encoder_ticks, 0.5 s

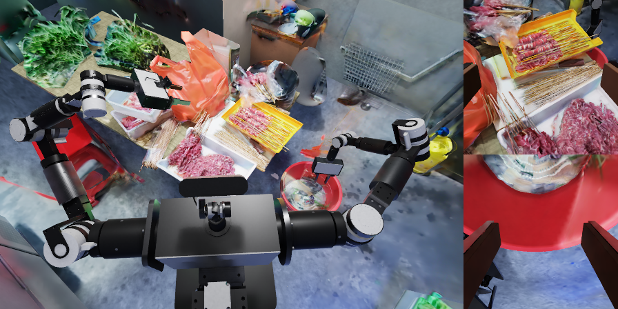R joints -3 45 -39 -79 108 61 35, 378 -564 -233, -26 4 -96, -17 -98 0, 49. L joints -30 66 -22 -99 -106 66 -22, 456 116 401, 33 -74 -59, -91 -41 0, 74. Camera -184 -32 1048, 51 -2 -86, -5 -100 0
2015,2557,1602,1152,3281,2745,2448,49,1712,2795,1794,921,844,2798,1792,74

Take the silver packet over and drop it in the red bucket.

2087,2534,1593,1090,3284,2784,2478,50,1712,2795,1794,921,844,2798,1792,74
